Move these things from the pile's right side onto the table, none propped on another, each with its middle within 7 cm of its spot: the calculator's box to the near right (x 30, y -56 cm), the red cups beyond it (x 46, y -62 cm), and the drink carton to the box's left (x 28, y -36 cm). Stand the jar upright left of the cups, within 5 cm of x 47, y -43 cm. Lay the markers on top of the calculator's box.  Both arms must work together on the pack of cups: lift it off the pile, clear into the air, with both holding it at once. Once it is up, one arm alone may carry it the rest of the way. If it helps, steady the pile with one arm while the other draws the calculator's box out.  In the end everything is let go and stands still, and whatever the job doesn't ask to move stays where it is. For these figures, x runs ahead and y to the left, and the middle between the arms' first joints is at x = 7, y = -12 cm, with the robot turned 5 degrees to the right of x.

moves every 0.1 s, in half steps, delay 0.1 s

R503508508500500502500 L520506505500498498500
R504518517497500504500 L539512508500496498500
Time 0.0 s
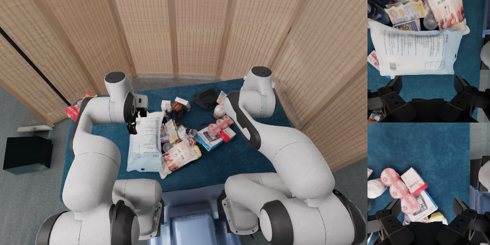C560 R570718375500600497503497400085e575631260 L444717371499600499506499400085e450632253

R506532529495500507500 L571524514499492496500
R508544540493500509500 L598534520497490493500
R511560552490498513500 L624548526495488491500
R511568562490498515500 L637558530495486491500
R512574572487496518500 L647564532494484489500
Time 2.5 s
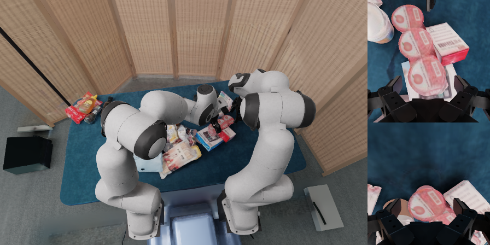C560 R575773414469592476507477403085e576637340 L544760391522598497540488409085e466632321

R500510502 L503506508
R500510502 L503506508
R500510502 L501506506
R500510500 L501508504
R500510500 L504508503
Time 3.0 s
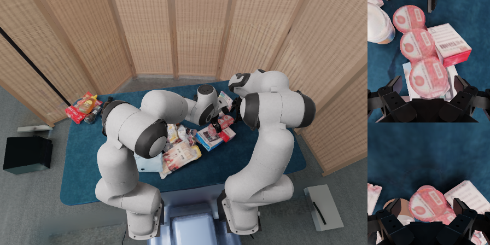C560 R575773414467592477508479403085e576637340 L545760392521598498541490409085e467633323

R500508500 L504508501
L502506500
hold
hold
hold
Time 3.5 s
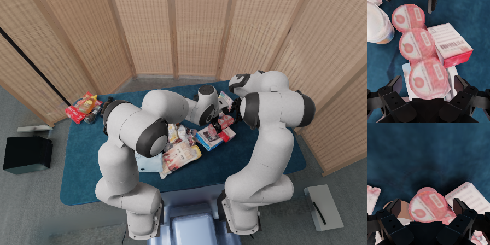C560 R575775414467592477508479403085e576638341 L545761392521598498541489409085e467634324

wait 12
R493504495 L502506500
R485510494 L506516501
R481518491 L508524501
R479528489 L508534499
R482536485 L510540499
R486544484 L510544497
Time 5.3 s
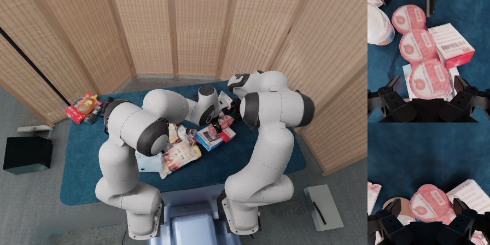C560 R572776414466591478508479403085e576638342 L546764392521598498540490409085e468635325

R486548484 L510544499
R488548484 L510542499
R490538486 L510530501
R494528489 L508520503
R495518491 L507512505
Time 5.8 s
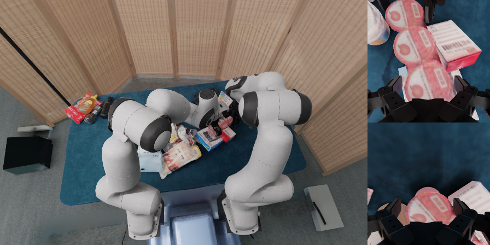C560 R571781413466591477508478403085e575640344 L546769391521598498540489409085e469636328

R497512493 L505506505
R497510493502498498460 L505506505500496500460
R497510493500498498460 L505506505500496500460
R497508493500498498460 L505506505500498500460
R499506496500498498460 L505506505500498500460
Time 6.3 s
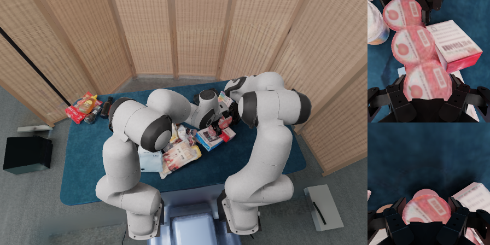C560 R571782413467592478509479403068e575640344 L547770391521598498540490409067e470637328

R501504496498500498460 L503504508500498498460
R501502496498500500460 L503500508500498498460
R503486494498500500460 L503484507500498498460
R503472492 L505470507
R505446491 L506444503
R506422489 L508420501
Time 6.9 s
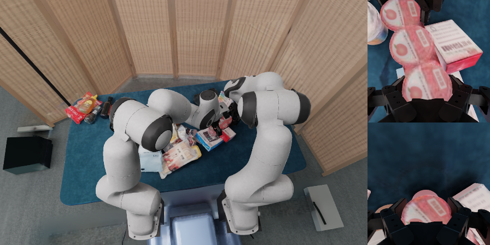C560 R571781413467592479508480402068e575639342 L547769392521598498540489409066e469636327

R504408484 L506406499
R503400478 L503398492
R500418476494498499490 L500418488
R498442471492498499490 L498440486
R496464469492498499490 L498462484
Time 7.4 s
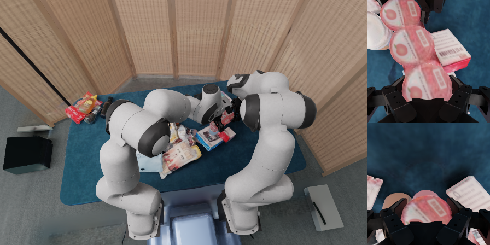C560 R572771415466592481508483402068e575636338 L548758393520598499540491409066e468634324

R498478469490498499490 L498476484
R498482469490498497490 L498480484
R498482469492498497490 L498480484
R498480475492500499490 L496480489
R495480477 L495480491
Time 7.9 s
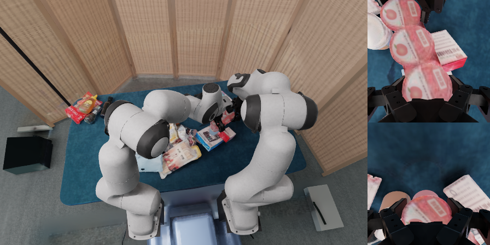C560 R572770414467592479509481402068e575635337 L549758392520598498541490409066e468633322

R495480479 L495480491
R495480479 L495480493
R521466483497500495490 L519472497503500494490
R544454488499500494490 L542462500505500491490
R572448494503500490490 L568462504508500489490
R593450499506500489490 L588464509510500485490
R599456502506500489490 L593474512510500485490
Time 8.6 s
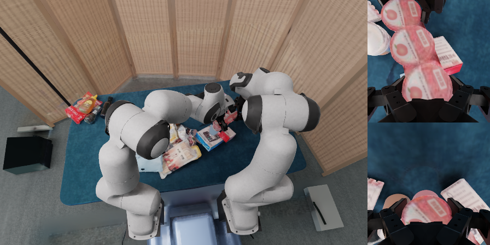C560 R580765414471594481508483402067e577634334 L557754392524597501541491409066e470634323

R604472505508500489490 L599490512510500487490
R606484509508500489490 L601502515510500487490
R609490514510498487490 L604512519510500487490
R585492516510498489490 L578514519507502491490
R584494522510496489490 L579516524507502491490
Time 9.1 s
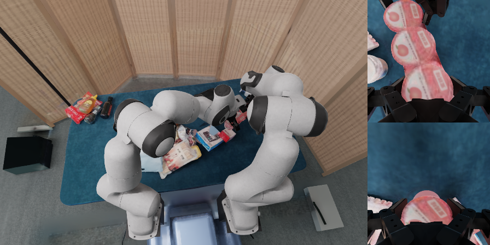C560 R596763414476596485505486401067e579633332 L572754393531595506540493409065e474637326

R587494525510496489490 L581516526509500491490
R597496528510494489490 L593520530510500489490
R581498524507494491490 L577518525507498491490
R585500525507496491490 L583522526507500491490
R589500525508494489490 L587522527509500491490
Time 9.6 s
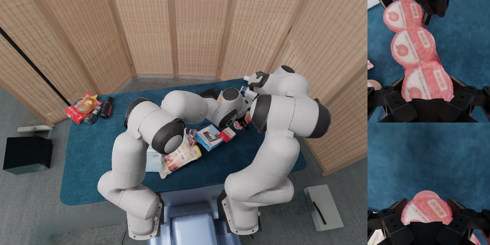C560 R611763416482598491503491400067e582633333 L586757395537592511539495408065e482644331

R601498529510494487490 L599524531510498489490
R583498524508494489490 L581520526509498491490
R585502525507496491490 L585524527509500491490
R589506525508496489490 L587528527509500491490
R593506528508496489490 L591530529510500489490
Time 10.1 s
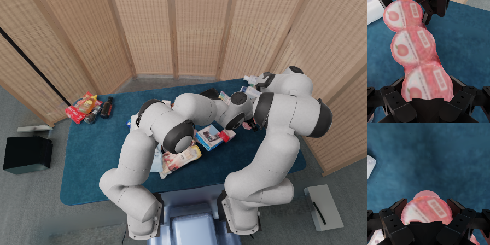C560 R624764419487599496503496400067e585635335 L599760397541590515538497408065e489651334

R587528525508496489490 L587550529510500489490
R577546523507494491490 L577566525507498491490
R558548521505494495490 L557564523507498493490
R536556517503494496490 L538566520
R520552517 L521560521
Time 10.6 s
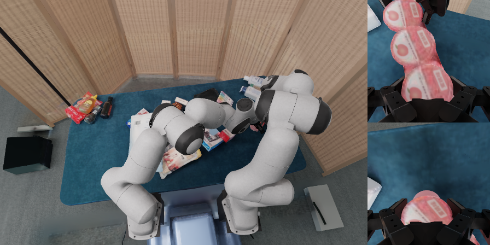C560 R636771420494600499503499400067e587639340 L610770398546587518539498408065e497660337

R510548518 L511552522
R506532517 L507536521
R506526515 L507530519
R508522513503498505490 L508524517
R508518511503498505490 L510522518
